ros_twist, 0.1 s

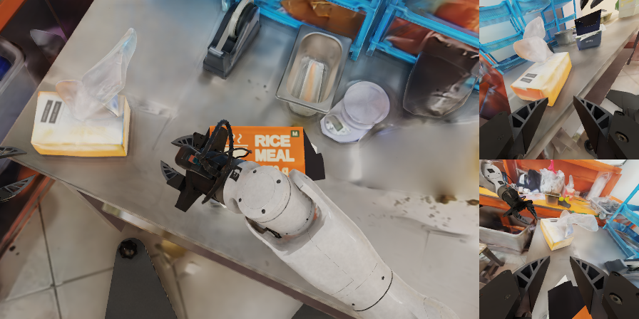R 400 118 160, 38 75 -55, 92 -34 18, 36. L 376 422 49, 57 -70 -43, -82 -49 -28, 55. Camera 110 -39 1028, 33 5 -94, 14 -99 0

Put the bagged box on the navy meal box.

right_twist: {linear: {x: -0.009, y: 0.226, z: -0.161}, angular: {x: 0.15, y: -0.22, z: -0.33}}
right_gripper: {position: 0.047}
left_twist: {linear: {x: 0.000, y: 0.000, z: 0.000}, angular: {x: 0.00, y: 0.00, z: 0.00}}
left_gripper: {position: 0.054}
